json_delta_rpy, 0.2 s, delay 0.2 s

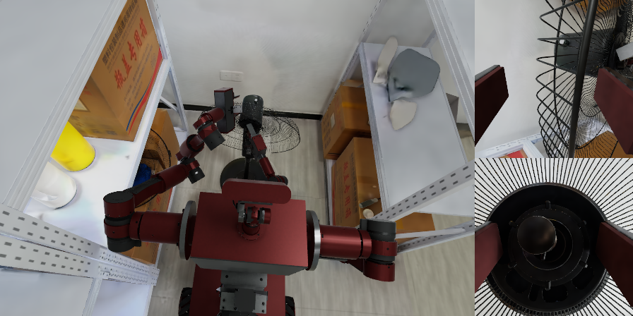R 564 15 970, 89 45 12, -14 1 99, 67. L 532 80 1196, 74 -35 -57, -64 -11 -76, 62. Camera -175 37 2082, 46 2 -89, 8 -100 2

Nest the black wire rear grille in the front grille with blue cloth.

{"right": {"position": {"x": 0.1, "y": -0.3, "z": -0.5}}, "left": {"position": {"x": 3.2, "y": -3.4, "z": -1.3}, "rotation": {"roll": -0.1, "pitch": -0.1, "yaw": -0.1}, "grip": 0.47}}
